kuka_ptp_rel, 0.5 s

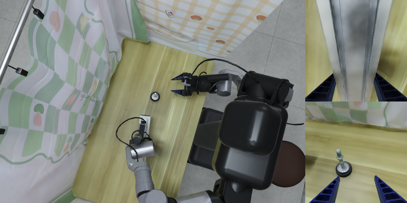R joints 34 -15 7 -140 -24 37 -104, 319 -203 144, 85 22 -47, 25 -97 0, 60. L joints -98 53 -112 -95 98 44 108, 385 143 93, 3 -14 -99, -98 -19 -1, 60. Camera 346 81 1423, 4 -13 -99, -95 -30 0

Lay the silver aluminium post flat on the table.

R: PTP_REL {A1 -0.14, A2 -1.39, A3 0.69, A4 0.01, A5 1.24, A6 -0.66, A7 1.93}
R: GRIP(60.4)
L: PTP_REL {A1 8.11, A2 -15.18, A3 1.95, A4 16.97, A5 -9.69, A6 13.50, A7 6.07}
L: GRIP(19.8)
